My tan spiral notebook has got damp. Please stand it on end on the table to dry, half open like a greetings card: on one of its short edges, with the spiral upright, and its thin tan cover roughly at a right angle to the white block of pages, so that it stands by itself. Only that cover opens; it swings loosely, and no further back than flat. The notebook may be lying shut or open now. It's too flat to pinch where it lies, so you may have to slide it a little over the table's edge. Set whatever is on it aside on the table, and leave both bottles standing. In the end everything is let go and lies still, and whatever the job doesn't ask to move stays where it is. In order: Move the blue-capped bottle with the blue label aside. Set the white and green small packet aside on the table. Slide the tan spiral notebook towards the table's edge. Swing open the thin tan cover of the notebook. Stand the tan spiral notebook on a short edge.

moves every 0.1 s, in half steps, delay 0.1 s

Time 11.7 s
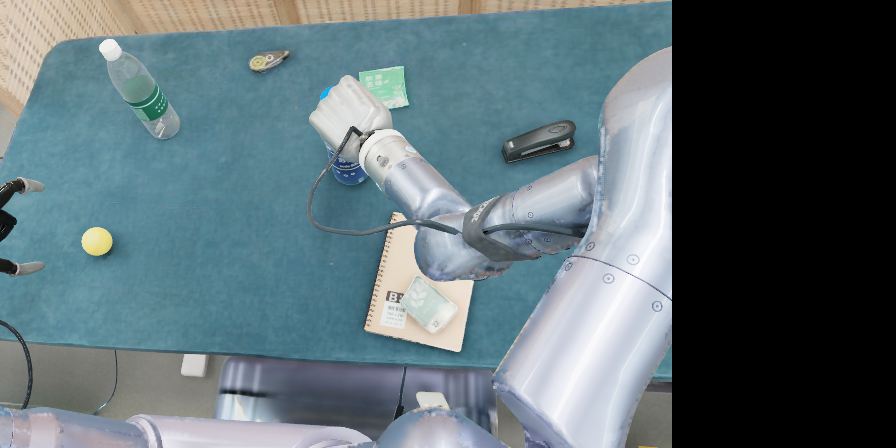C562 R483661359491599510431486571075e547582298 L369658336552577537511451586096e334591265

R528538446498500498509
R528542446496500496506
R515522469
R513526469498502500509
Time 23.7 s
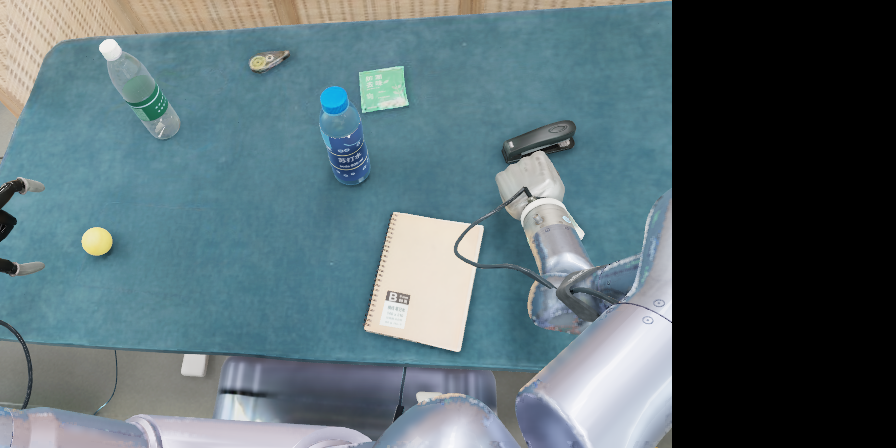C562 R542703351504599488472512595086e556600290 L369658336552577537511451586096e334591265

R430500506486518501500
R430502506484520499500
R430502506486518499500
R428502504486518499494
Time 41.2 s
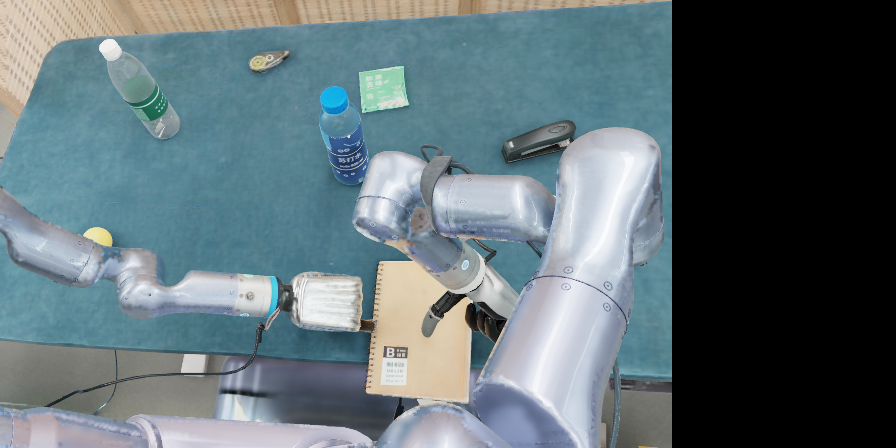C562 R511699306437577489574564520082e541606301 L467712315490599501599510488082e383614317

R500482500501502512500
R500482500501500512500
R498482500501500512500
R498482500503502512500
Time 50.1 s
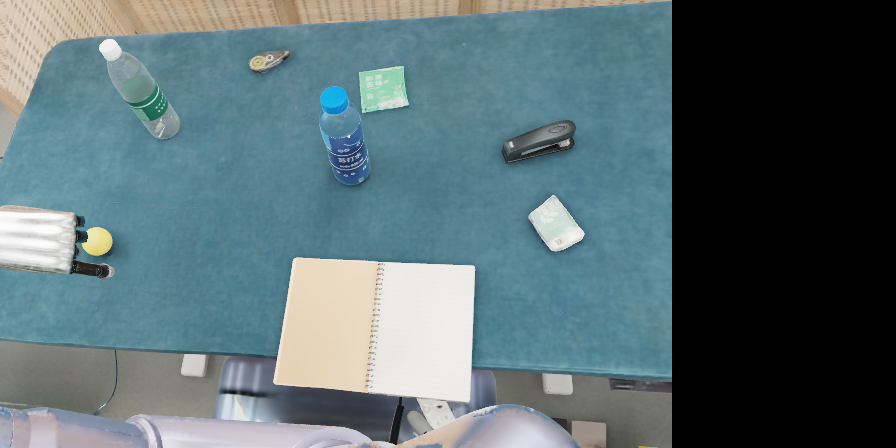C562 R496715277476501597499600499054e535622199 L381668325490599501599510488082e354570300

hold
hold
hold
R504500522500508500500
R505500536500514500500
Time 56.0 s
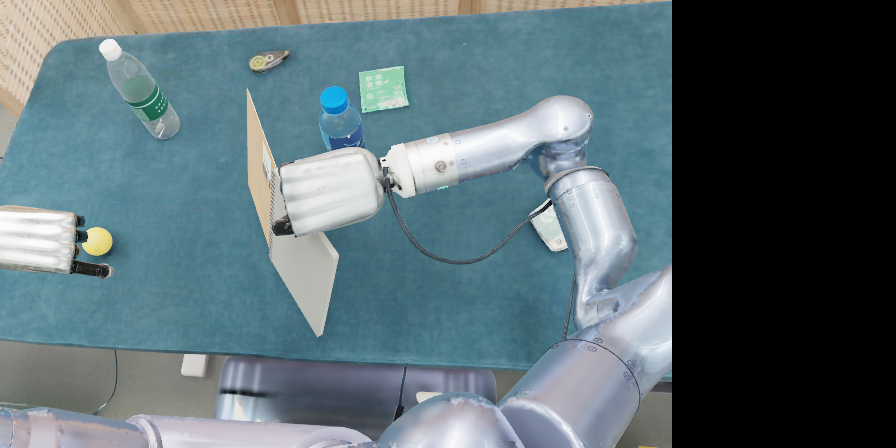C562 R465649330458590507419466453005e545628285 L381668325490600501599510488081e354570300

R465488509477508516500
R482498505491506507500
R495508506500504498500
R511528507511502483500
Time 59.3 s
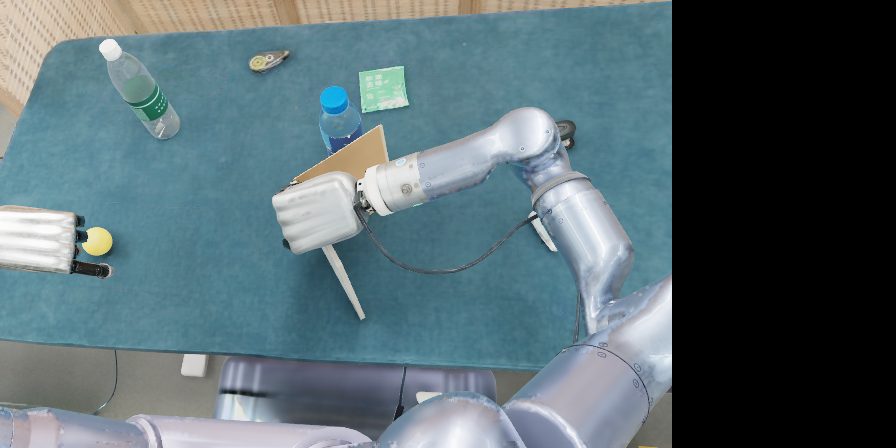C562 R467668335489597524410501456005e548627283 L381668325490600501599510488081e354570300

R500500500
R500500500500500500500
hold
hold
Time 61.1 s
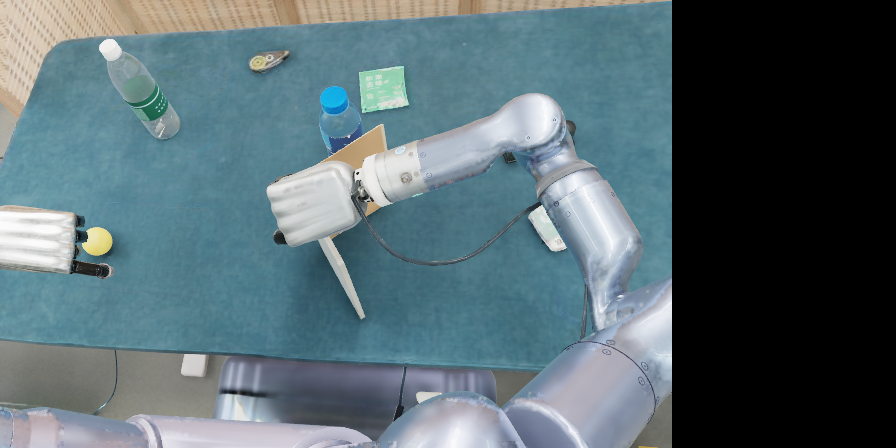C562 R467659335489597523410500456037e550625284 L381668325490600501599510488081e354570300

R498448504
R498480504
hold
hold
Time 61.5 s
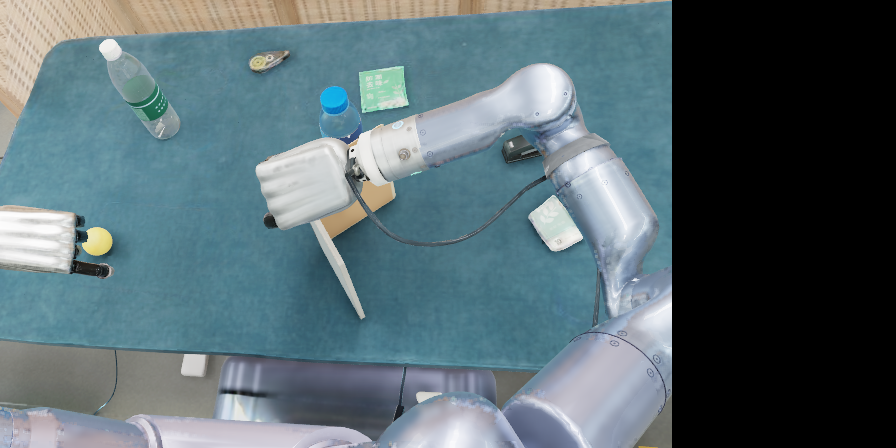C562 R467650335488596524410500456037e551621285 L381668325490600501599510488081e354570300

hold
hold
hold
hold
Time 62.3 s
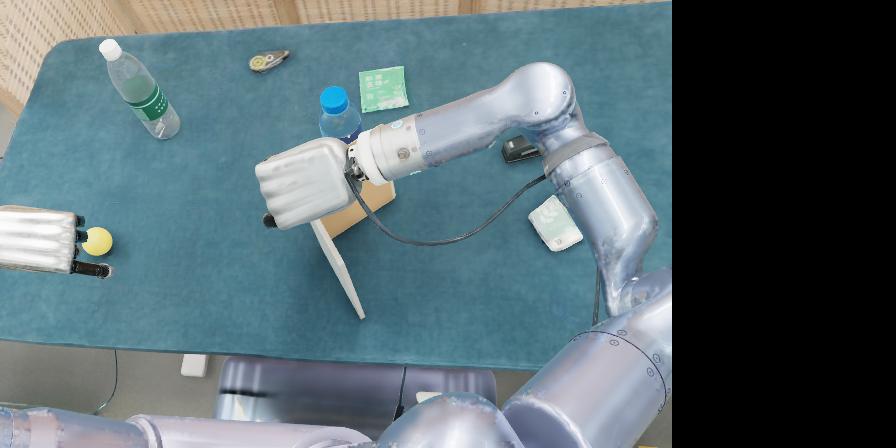C562 R467650335488596524410500456037e551620285 L381668325490600501599510488081e354570300

hold
hold
hold
hold
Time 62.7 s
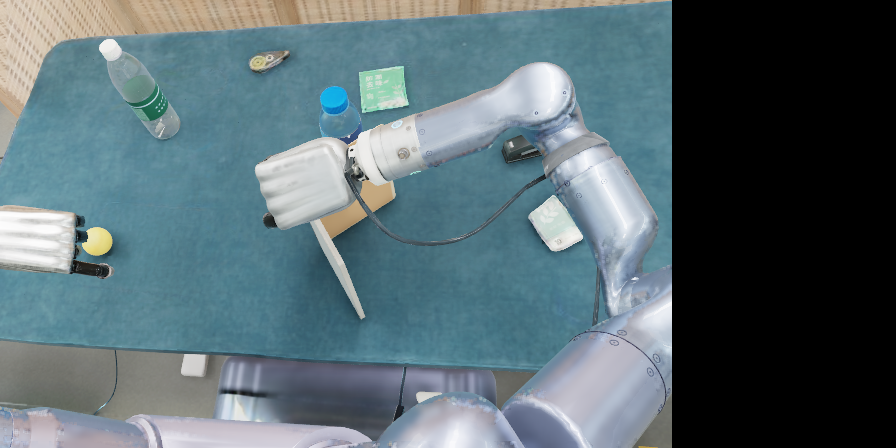C562 R467650335488596524410500456037e551620285 L381668325490600501599510488081e354570300

done
